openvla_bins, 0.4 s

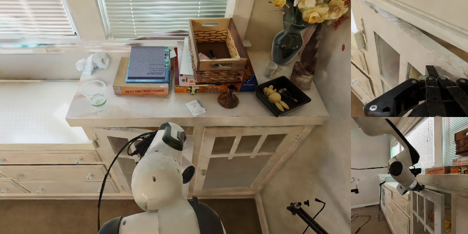R -144 104 1031, -55 -27 79, 76 -56 33, 0. Camera 1143, 0 -61 -79

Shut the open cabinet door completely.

129 119 135 128 128 128 0
